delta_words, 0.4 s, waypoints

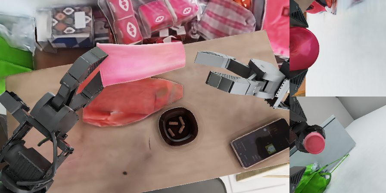R 111 549 228, -97 -23 10, -8 68 73, 94. L -75 526 231, 63 0 78, 0 -100 0, 87. Camera 782, 0 96 28, 100 0 0

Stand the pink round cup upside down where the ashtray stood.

R left 11 up 6 away 2 tipnear 3 cw 2 tipleft 5 open 1 L right 0 close 16
